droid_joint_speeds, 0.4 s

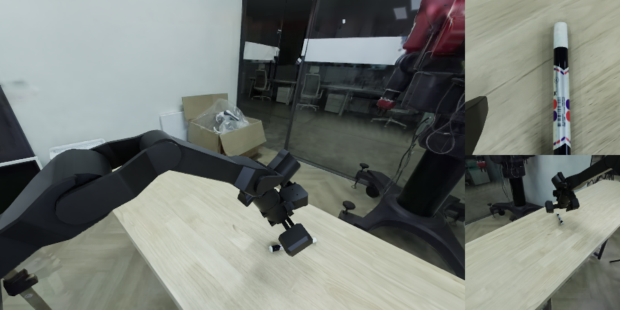R joints -13 150 118 -25 11 17, 596 -178 70, 49 -32 -81, -56 -83 -1, 86. Camera 219 -275 462, 69 56 -45, 65 -76 5

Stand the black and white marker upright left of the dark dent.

[-0.02, 0.08, 0.03, 0.03, 0.00, 0.00, 0.00]
